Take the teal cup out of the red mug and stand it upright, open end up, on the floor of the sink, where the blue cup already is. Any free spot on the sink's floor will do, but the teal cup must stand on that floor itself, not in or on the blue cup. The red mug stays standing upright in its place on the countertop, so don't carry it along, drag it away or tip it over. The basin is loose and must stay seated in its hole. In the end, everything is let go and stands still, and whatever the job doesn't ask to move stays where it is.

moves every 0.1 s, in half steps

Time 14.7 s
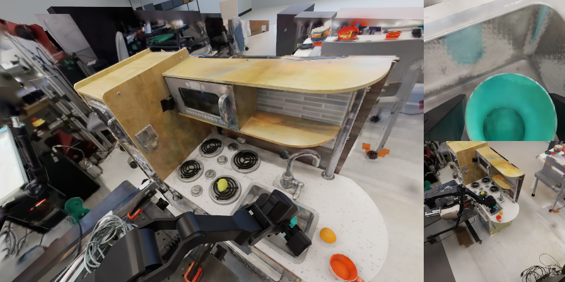C542 R536660312559574532548500412051

R499500502500500500513
hold
hold
hold
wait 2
R498488499
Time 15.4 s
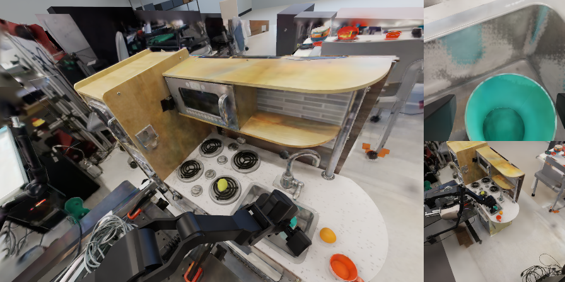C542 R536660312559574532548500412065

R492478497
R491472497
R491472497
R491472495
R493474496
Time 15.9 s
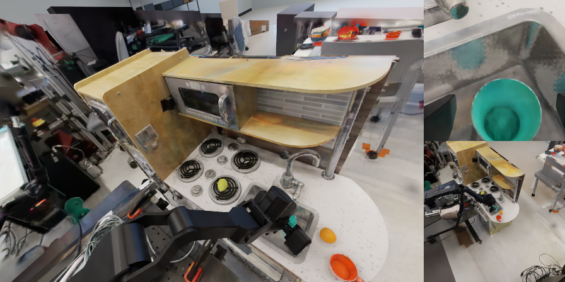C542 R534654311559574532548500412065

R493474496
R493472496
R491472495
R489474494
R491470495
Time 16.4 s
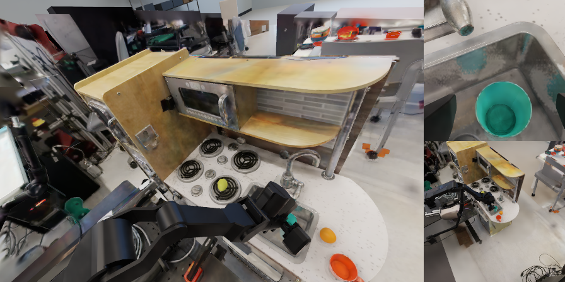C542 R532646310559574532548500412065

R493474496
R494486498
R498498499
hold
hold
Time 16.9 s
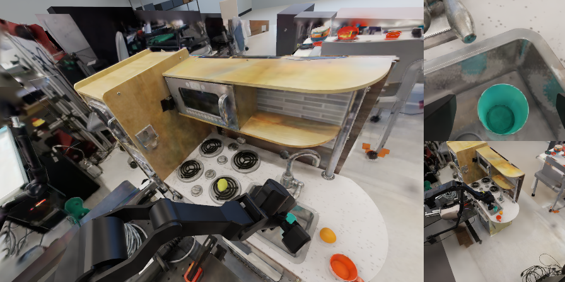C542 R532643309559574532548500412065

hold
hold
hold
hold
hold
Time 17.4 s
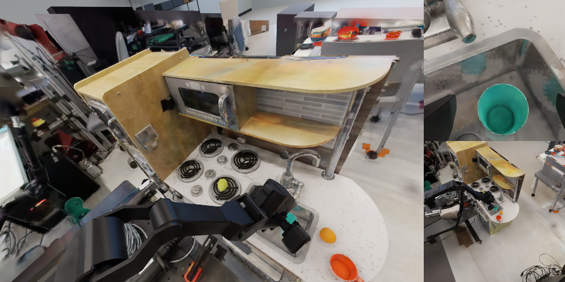C542 R532643309559574532548500412065

hold
hold
hold
hold
hold
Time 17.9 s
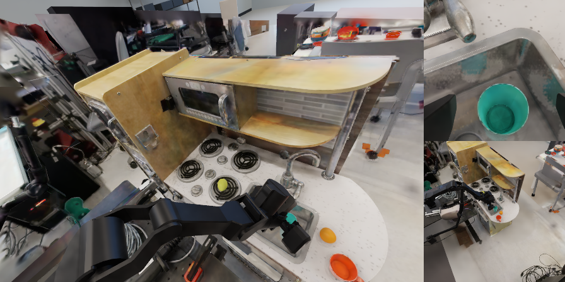C542 R532643309559574532548500412065

done
